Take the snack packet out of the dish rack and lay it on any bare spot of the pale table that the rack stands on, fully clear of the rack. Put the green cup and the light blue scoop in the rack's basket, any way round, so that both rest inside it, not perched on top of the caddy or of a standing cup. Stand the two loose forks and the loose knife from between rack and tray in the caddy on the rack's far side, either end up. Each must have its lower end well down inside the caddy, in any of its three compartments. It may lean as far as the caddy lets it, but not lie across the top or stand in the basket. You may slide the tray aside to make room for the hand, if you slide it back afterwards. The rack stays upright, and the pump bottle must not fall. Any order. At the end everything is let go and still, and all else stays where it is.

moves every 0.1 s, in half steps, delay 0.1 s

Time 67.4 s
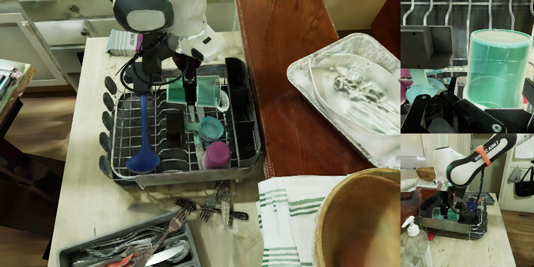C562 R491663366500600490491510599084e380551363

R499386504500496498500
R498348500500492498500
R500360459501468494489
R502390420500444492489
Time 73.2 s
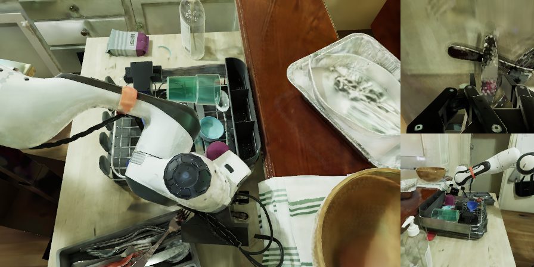C562 R516686298524596513403523509039e389590323

R497502495
R497502497
hold
hold
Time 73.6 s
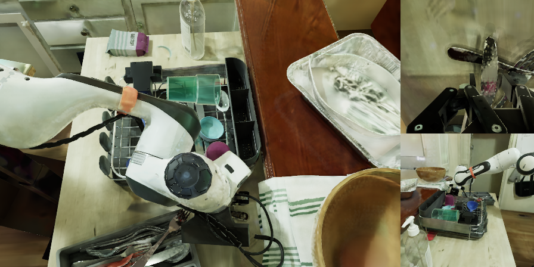C562 R515686298524596513403523509039e389591323

R500498502
R500494502
R500494502502500500461
R500494502502500500461
R500494502502500500463
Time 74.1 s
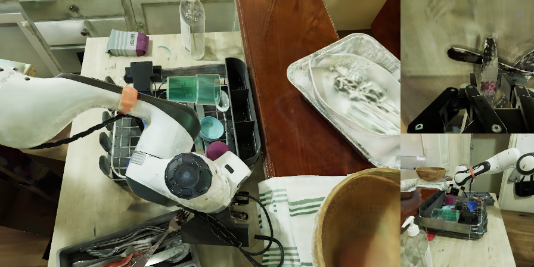C562 R515686298523596513403522509032e389591323

R502494500500500498473
R502494500500500498479
R502496500500500498479
R502496500500500498479
R502496500
R502496500
R502496500
R502496500
R500496502
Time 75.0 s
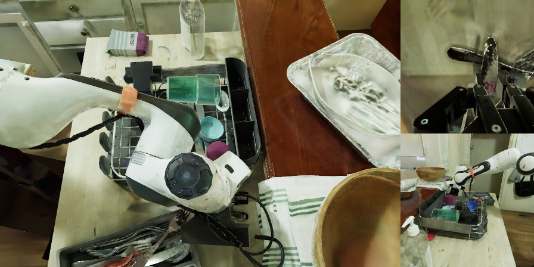C562 R515686298523596513403522508021e389591323

R500496502
R497498503
R497498503
R497498503
R497498503
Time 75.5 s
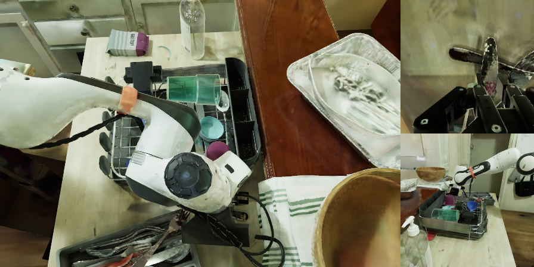C562 R516686297524596512403523508021e389590323

R497498503
hold
hold
hold
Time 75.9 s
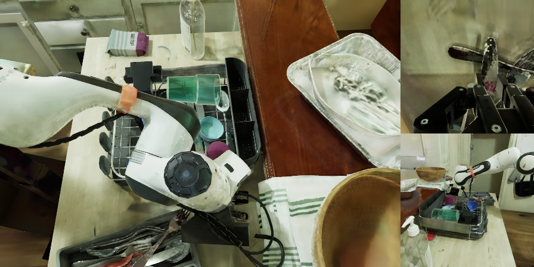C562 R515686298524596513403523508021e389590323

hold
hold
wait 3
R502488499492500500490
R503476497483500502490
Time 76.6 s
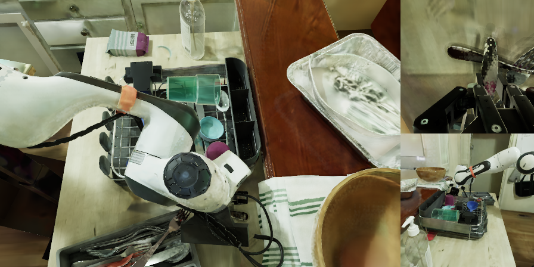C562 R515686298524596513403523509021e389589323

R487470493479506503490
R470466486474512506490
R450472477475520508490
R433472471478526507490
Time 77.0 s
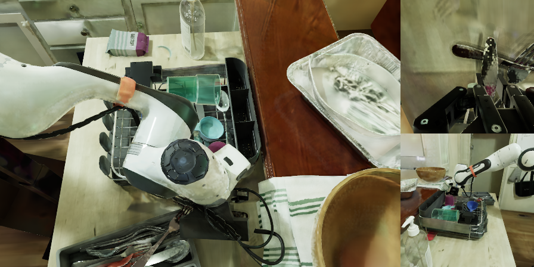C562 R515683297525597506403524509021e389583324

R432468460477524509490
R431464454477520509490
R442456450473514510490
R452450446471510509490
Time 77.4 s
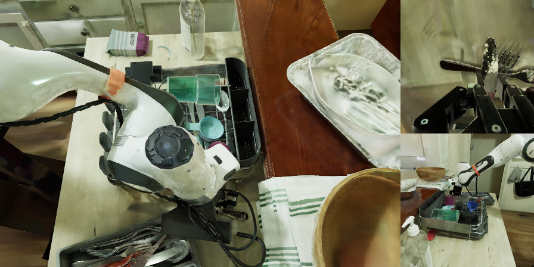C562 R508680293523597498404523517021e387573326

R462446447469506509490
R470446449467504508490
R475444450467504508490
R478440449465502508490
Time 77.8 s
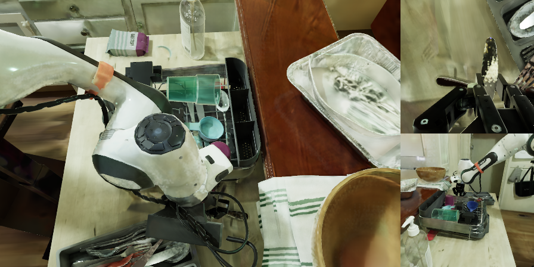C562 R501673284519597484404521517021e385564329

R484434450463502509490
R489428454463502509490
R493426461465502510490
R498424468465502510490
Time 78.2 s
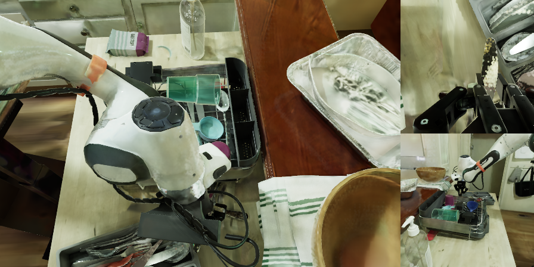C562 R499665277516594470403520514020e384560332

R500422469465504510490
R504422470463504509490
R506410477463502509490
R511396482463502509490
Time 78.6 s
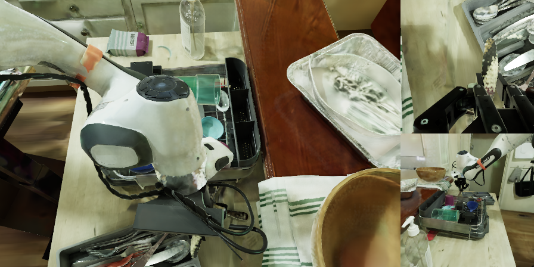C562 R498656272512590457402518511020e383557337

R515362491459500508490
R517330498456500510490
R522310512455496507490
R528300521455492505490
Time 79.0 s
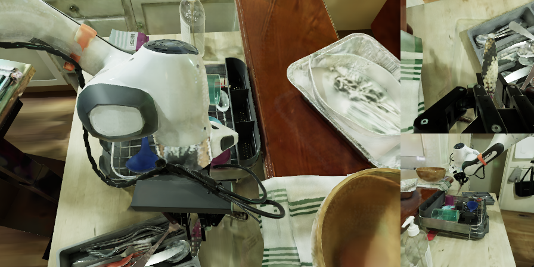C562 R498642270509583445401515507020e382554341

R542306539461484500490
R552316555464478497490
R571342580470470496490
R582364599474466496490
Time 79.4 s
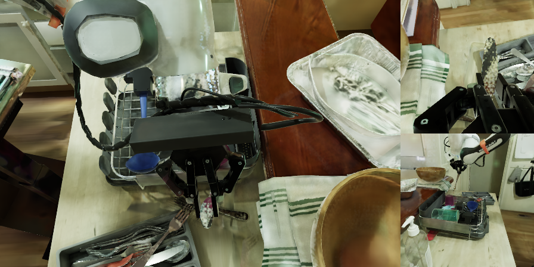C562 R503613277515573433401515494020e378546348

R592408624479466495490
R600444641483466494490
R606472651487466495490
R612486652487468493490
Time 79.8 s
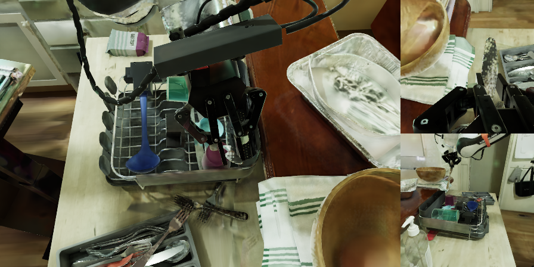C562 R513601295527569433404516477020e377545353

R607492630488472491490
R600494610488476491490
R578490565487484493490
R558484533487492493490
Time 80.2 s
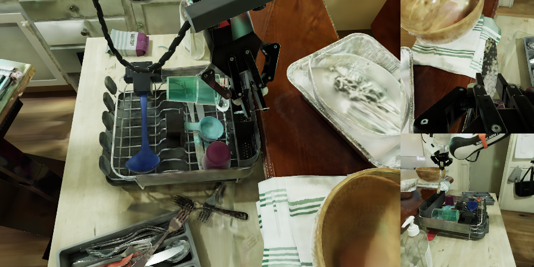C562 R523602314536569437408517465020e379548357

R543480511487496493490
R534478504489498493490
R530478504489498493490
R530480504489498493490
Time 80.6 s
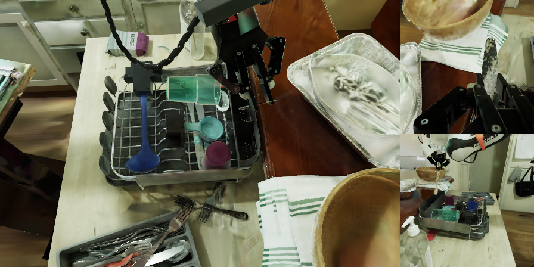C562 R526603318539568438409517462020e381551358

R528480503491498494490
R524478504493500494490
R517474504496500493490
R510474502
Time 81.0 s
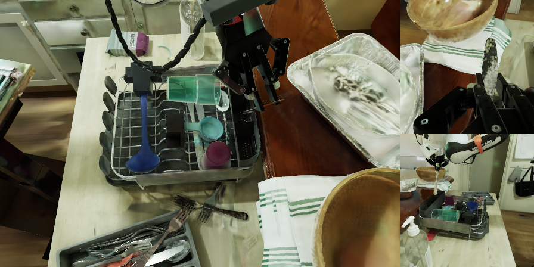C562 R529603318540565436410516460020e383554358

R501482502
R498490501
R494498500
R494502500
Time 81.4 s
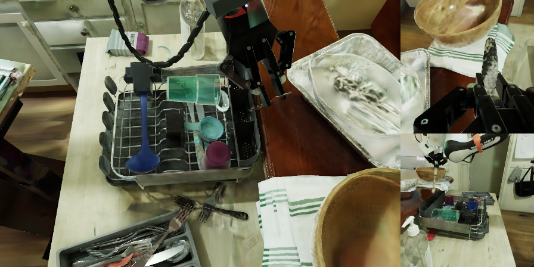C562 R531600318542564435410518460020e383554358

R494504500
R495504503
R495504503
R495502503
R495502503
R495502503
R495502503
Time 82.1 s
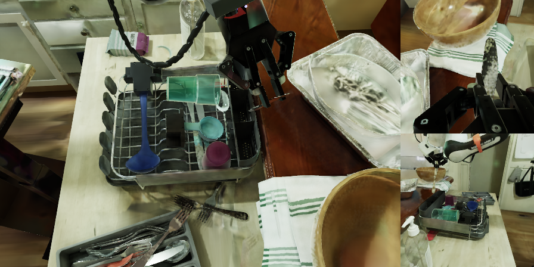C562 R530600318541564435410518460020e383554358

R496500501
R496498501
R498496500
R498496500
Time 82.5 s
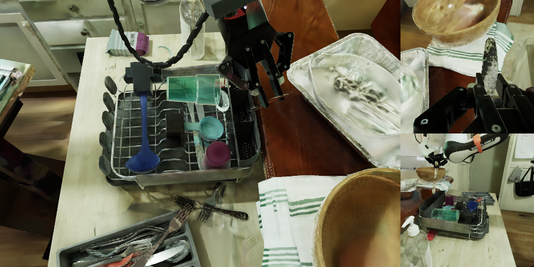C562 R530601318541564435410518460020e383554358

R498496500
hold
hold
hold
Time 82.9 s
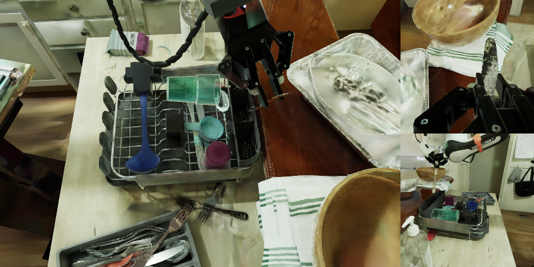C562 R530600318541564435410518461020e383554358

hold
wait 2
R497516503
R492534506
R495554513
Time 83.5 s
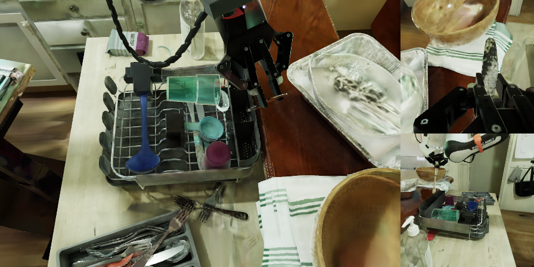C562 R529601318541564435410518461020e383554358

R496568517
R498572522
R502574523502500499490
R505568520
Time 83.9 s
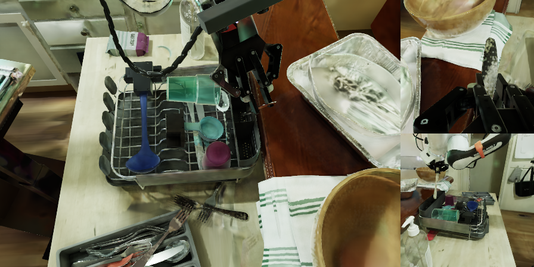C562 R528611321540565435410517461020e382554360

R510562517505500497490
R513558514507498498490
R514556512509498498490
R513558514511498499490
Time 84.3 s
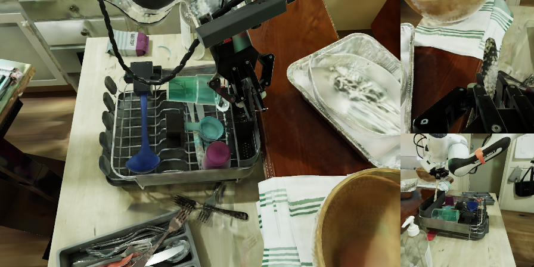C562 R527620324540566436409517461020e383555361

R513560516513500499490
R514564518515500498490
R514566518517500498490
R515550512515500498490
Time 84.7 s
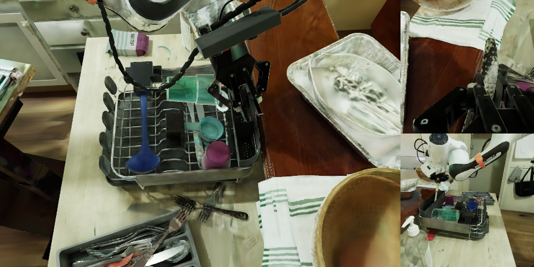C562 R526627326540568438409518462020e384556361

R515534506511500499490
R516520504509500498490
R516516504509500498490
R516514504509500498525
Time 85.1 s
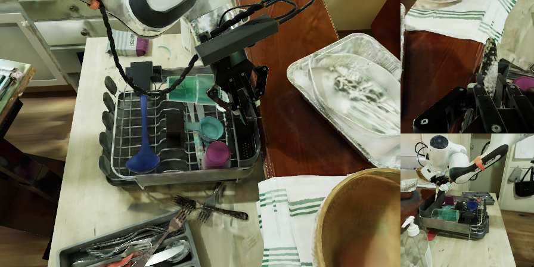C562 R526630327539569439409518462020e384557361

R516514504509500498525
R516512500507500498525
R515508500504498499517
R511508499502498500508
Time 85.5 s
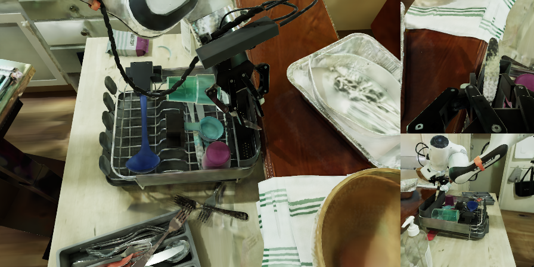C562 R527631327540571442409521463041e385558360

R508506500
R504502501
hold
hold
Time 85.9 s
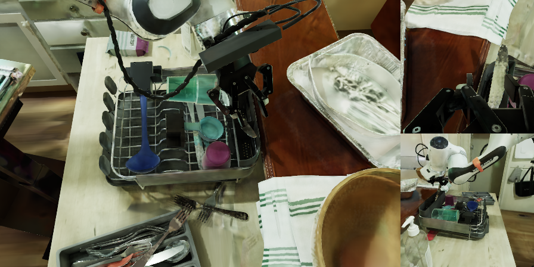C562 R528632327540571442410521463045e386559360

R498498500
R496498499
R496500499
R496500499
